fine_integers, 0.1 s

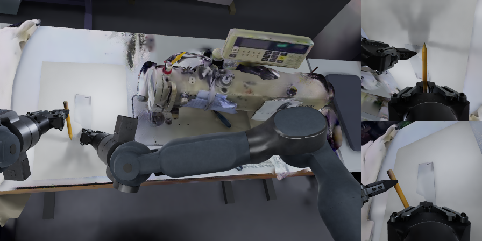R 496 248 11, 57 40 -72, 2 -88 -47, 0. L 525 291 75, 61 -35 -71, 18 93 -30, 10. Camera 146 198 840, 40 -26 -88, -11 -96 24
49645,24791,1106,-25362,1754,-8030,0,52541,29121,7519,913,24050,-4623,1034

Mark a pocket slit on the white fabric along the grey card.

49647,24791,1108,-25354,1758,-8037,0,53429,30226,8971,951,24087,-4568,0
